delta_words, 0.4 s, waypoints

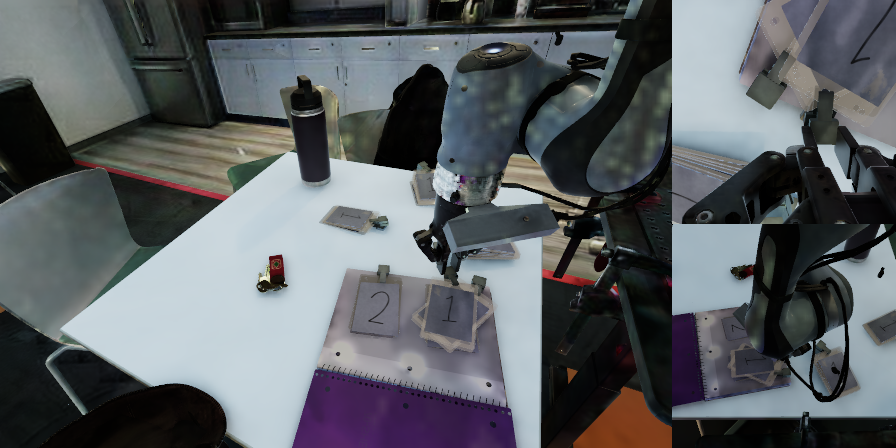R 167 423 411, 2 100 7, -99 3 -15, 20. Camera 467, -5 61 79, 100 7 0

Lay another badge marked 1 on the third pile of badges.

R left 10 up 51 away 21 cw 14 close 20
